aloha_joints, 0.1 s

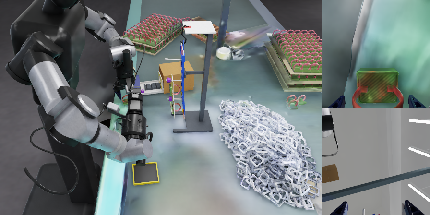R joints -55 -68 94 -83 148 88 33, 308 -114 348, -3 93 38, 5 -38 93, 57. L joints -27 52 -50 -124 44 91 97, 218 195 39, -1 -1 -100, -96 -29 2, 64. Camera 384 -1032 962, 1 78 -63, 100 -2 -1
[-0.472, 0.906, -0.879, -2.168, 0.767, 1.586, 1.696, 0.62, -0.966, -1.191, 1.634, -1.451, 2.581, 1.529, 0.584, 0.56]

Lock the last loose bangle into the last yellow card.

[-0.463, 0.913, -0.876, -2.169, 0.768, 1.570, 1.702, 0.33, -0.966, -1.191, 1.634, -1.451, 2.581, 1.529, 0.584, 0.56]
